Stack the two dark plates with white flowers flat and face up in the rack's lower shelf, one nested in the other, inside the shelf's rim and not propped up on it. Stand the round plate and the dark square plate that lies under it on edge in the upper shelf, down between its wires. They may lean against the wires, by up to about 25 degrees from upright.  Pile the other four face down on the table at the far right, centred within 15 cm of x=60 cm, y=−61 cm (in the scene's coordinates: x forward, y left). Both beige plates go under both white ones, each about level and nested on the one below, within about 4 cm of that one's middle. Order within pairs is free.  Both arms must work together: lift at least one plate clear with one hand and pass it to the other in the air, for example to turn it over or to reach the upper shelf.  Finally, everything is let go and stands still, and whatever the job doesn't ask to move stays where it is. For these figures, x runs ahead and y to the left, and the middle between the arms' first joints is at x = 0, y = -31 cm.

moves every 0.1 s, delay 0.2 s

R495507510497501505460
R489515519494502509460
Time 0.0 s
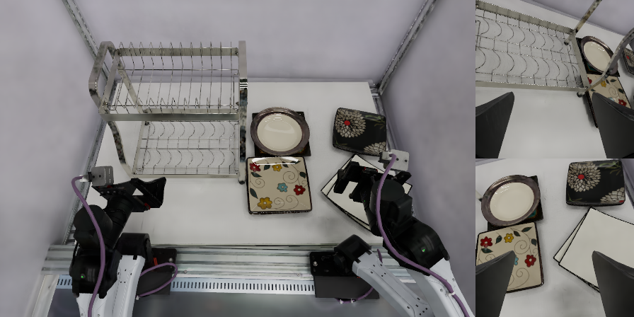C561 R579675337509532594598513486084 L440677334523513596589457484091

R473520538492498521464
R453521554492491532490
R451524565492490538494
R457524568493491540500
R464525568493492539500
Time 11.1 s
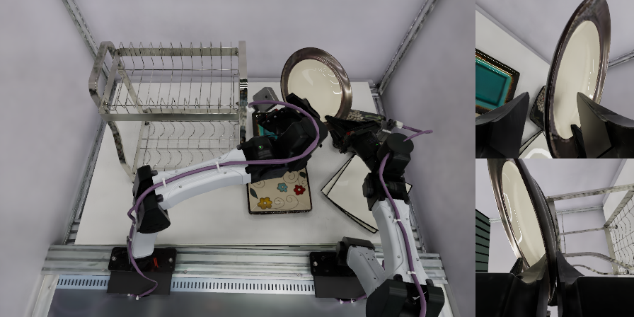C561 R561660370460505591492599491006 L536647371501512599568427508056

L507508503
L506508503
L505507502
L502503501
L499498501
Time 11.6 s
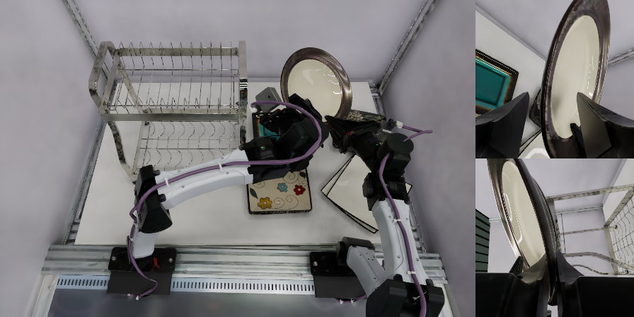C561 R561660370460505591492599491006 L538650371502513599570429507056

L498496501
L498496501
L498496500
L498496500
L499496500
L498496500
L499496500
L499496500
L499496500500500499460
L499497499500500499460
L499498500500500499460
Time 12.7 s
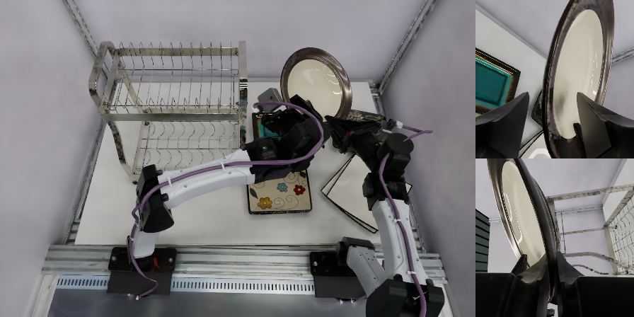C561 R561660370460505591492599491006 L538650372502513599570429507044

L499499499500500500482
L499499499500500500488
L499499499500500500488
L499499499500500500488
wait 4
R500501500500500500540
R500501500500500500540
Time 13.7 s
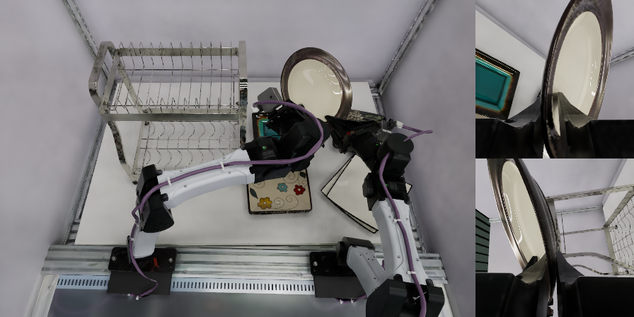C561 R561660370460505591492599491009 L538649372502513599570429507013

R500501500500500500534
R501506501497501500500 L500495500501499497490
R501507501497501500500 L500495500501499497490
R501507501497501500500 L500495500501499497490
R502507501497501500500 L500495500501499497490
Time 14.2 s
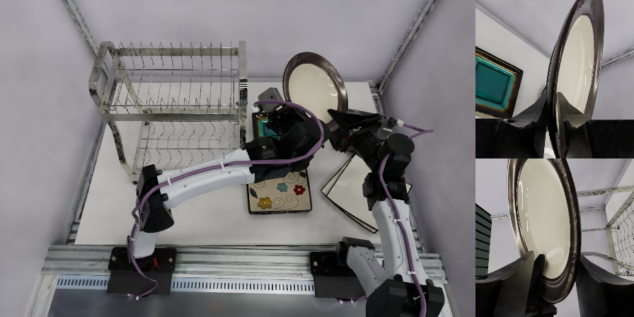C561 R560658370459503591493600494045 L537651372502514599572431508012

R505509486495497501500 L500495500501499497490
R507512471493493502500 L500495500501499497490
R516518459492493499500 L500495501501499497490
R520526453491494497500 L499496501
R526543468482495485500 L491485503502498503490
R530558484473495475500 L483475504503497506490
R533568508464492470500 L472458505505496507490
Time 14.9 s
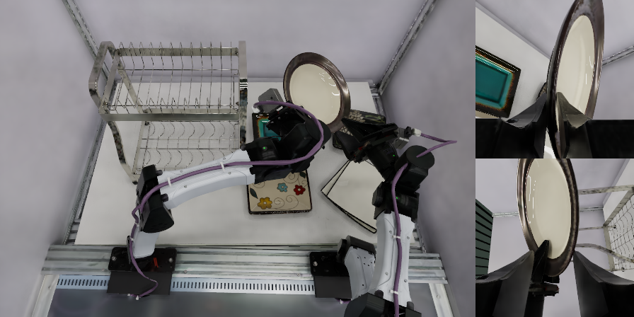C561 R573657358465507593503600494046 L538651371503514599574433507011

R536575522460491468500 L463440507507494505490
R535580528458490469500 L452424507509493503490
R534578528458490468500 L442412505510492502490
R530572526459488468500 L433405502510491501490
R530565524460487468500 L429403501510491499490
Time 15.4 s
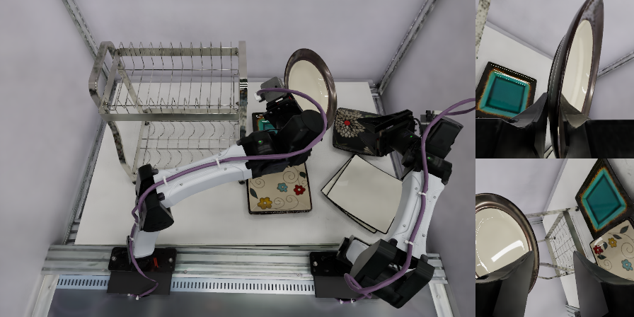C561 R588673374472550582537585461046 L531643374499511599584446507011

R530564522460487468500 L427408500509491500490
R531565519459488468500 L427419500508492503490
R530565516458488468500 L429430500507493506490
R531563513458488467500 L432437501506495508490
R531561512458488465500 L434441501506495510490
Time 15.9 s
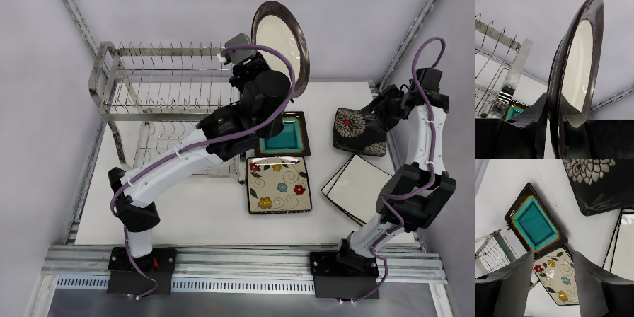C561 R603692397494585552572540443046 L504612376485501599586451513011

R531561509458488463500 L434442500506496511490
R528558508461488460500 L431449499504496514490
R526556508464488458500 L429453499503496516490
R516548504469489456500 L428460499502496520490
R508540504474490454500 L430468499499497524490
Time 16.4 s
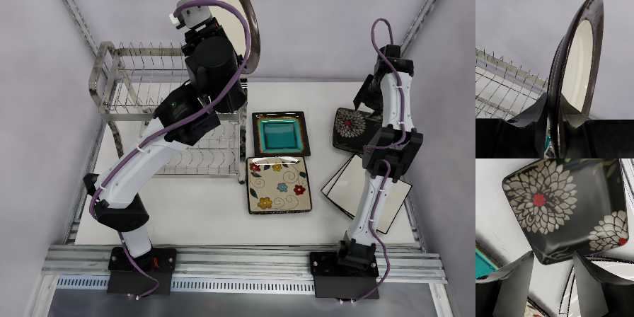C561 R612710415528591530584492447046 L480598378472496596590464525011

R489526495476490453500 L433475501497498528490
R476512497480489452500 L438482504495498530490
R458502502486486454500 L443490507493499532490
R448499506490485456500 L449497509491499533490
R455511490487484464500 L460507512489500530490
